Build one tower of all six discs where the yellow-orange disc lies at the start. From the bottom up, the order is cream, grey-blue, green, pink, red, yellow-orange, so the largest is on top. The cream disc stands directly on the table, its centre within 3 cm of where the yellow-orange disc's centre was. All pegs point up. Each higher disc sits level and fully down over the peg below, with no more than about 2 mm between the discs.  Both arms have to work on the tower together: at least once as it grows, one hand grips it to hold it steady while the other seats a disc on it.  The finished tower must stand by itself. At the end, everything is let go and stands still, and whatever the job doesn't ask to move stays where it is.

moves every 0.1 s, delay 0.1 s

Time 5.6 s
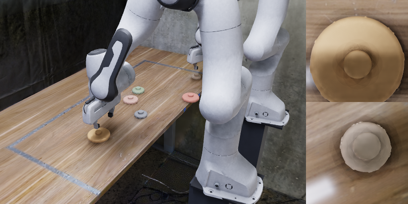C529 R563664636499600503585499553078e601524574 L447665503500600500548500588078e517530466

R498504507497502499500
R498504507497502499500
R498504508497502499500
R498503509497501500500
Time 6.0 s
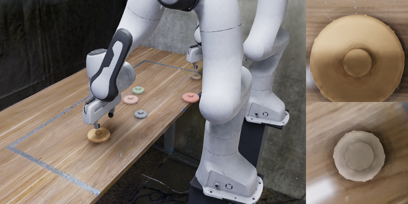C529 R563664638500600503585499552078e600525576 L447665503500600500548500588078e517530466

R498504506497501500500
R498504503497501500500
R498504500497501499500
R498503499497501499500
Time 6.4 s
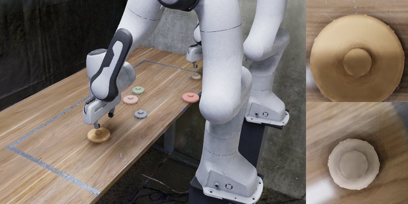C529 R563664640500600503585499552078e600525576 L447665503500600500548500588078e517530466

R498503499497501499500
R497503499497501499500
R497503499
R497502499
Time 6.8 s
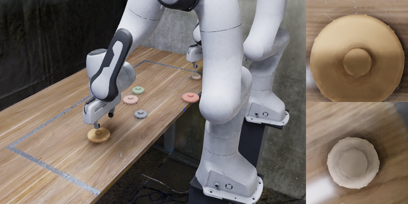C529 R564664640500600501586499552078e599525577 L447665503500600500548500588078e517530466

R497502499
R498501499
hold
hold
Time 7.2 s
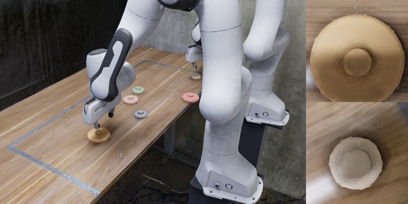C529 R563665640501600500586500551078e599525578 L447665503500600500548500588078e517530466

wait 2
R499504502500500501495 L497505501500500500495
R497509505500500501495 L494510503500500500495
R493518511500500500491 L488520506500500500491
R489527516501500500491 L482530509500500500491
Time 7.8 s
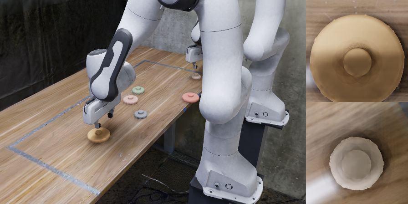C529 R563666640500600499586500551069e597526579 L447665503500600500548500588070e516530466

R486532519501500500495 L477537512500500500495
R487534519501500500491 L475539513500500500491
R489530518501500500491 L477536513500500500491
R491525517502500500491 L479531512500500501491
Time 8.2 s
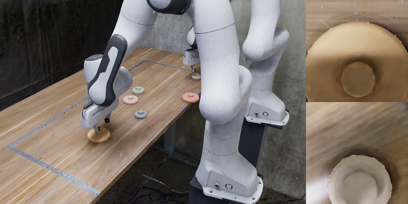C529 R560673644501600498586500551048e591530585 L444672505501600500547500588050e511534469

R493520515502500501496 L481527510500500501495
R494515512502500501491 L484521509500500501491
R496510508502500501506 L486516507
R498505506 L489512505
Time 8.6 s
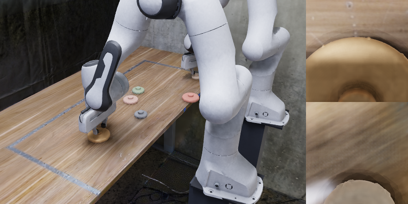C529 R558679647502600498586500551041e586534591 L441678507501600499548500588040e505538472

R498503504 L490509504
R499501503 L492508503
R499503503 L492510503
R499505503 L492512503
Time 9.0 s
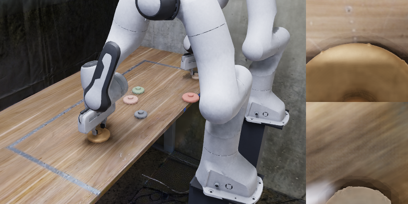C529 R558679648501600499586499551041e585535592 L440678507501600499548500588040e504539473

R500507502 L493513502
R500508502 L494513502
R499508502 L495513502
R499508502 L495513502
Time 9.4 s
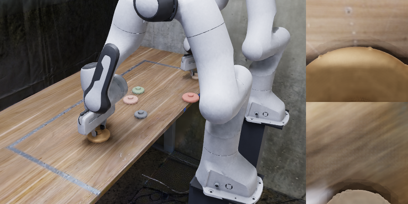C529 R558681648501600499586499551041e585536593 L440680507501600499548500588040e503541474

R499508502 L495512502
R499508502 L494512502
R499506502 L494510502
R499504502 L494508502
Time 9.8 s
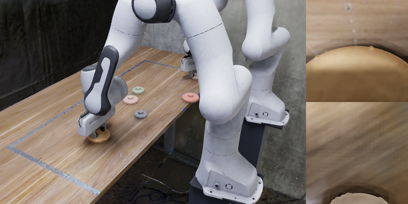C529 R558683648501600499586499551041e584537594 L440682507501600499548500588040e502542474

R499503502 L494508502
R500502502 L494508502
R500502502 L495507502
R500502501 L495506502
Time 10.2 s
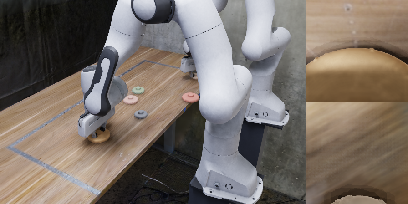C529 R558683648501600499586500551041e584537595 L439683507501600499548500588040e502542475

R500502501 L495506502
L495506502
L495506502
L495506502
L495506502
L495506502
L495506502
L495506502
L496506502
R500502500500500500495 L496506502501500501495
R500502500500500500495 L496506502501500501495
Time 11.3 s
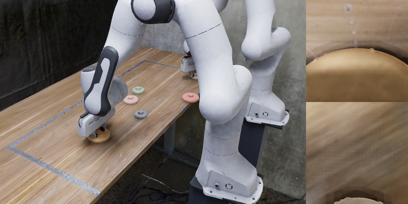C529 R558683649500600500586500551037e584537595 L439683508501600499548500588039e502542475

R499502499500500500491 L496506501501500501491
R499502499500499500491 L497507500500500500491
R499502498499499500491 L497506500500500500495
R499502497499500500491 L498506500500500500491
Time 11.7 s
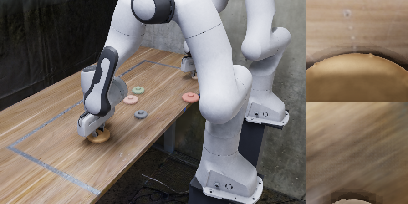C529 R558683649500600501586500551024e585537595 L439683508500600500548500588025e502542475

R499502497499500500495 L498506499500500500491
R499502497499500500491 L498506499500500500491
R499502497499500500495 L498506499500500500491
R499502497499500499495 L498506499500500500495
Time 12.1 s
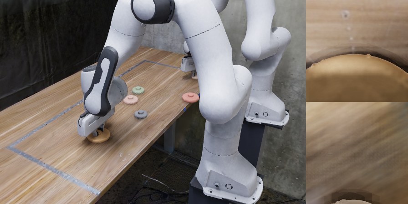C529 R558683649500600500586500552021e585537595 L439683508500600500548500588021e501542475

R499502497499500499495 L498506499500500500495
R499495497499500499506 L498497499500500500495
R499488497 L498487499500500500506
R497472494 L498476491
R494456491 L498465484500498500500
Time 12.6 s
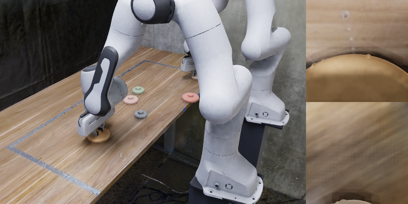C529 R558683649499600501586500552021e585536594 L438682508499600500548500588021e502542474

R487451481 L500464473500496499500
R481450471 L504466464499494498500
R481456463 L509471461499494498500
R480467456499500499500 L512477460499493498500
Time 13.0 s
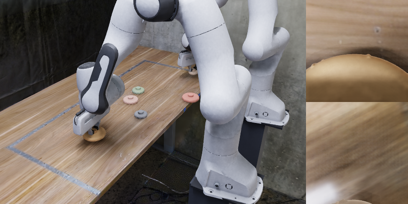C529 R550673646499600501585501553021e587532587 L435677502498600500543501590021e503539471

R481476453499498498500 L514480461499492497500
R482483454499497498500 L514483462500492497500
R480486454499495498500 L513484462500491498500
R479488454499494498500 L513484462500491498500
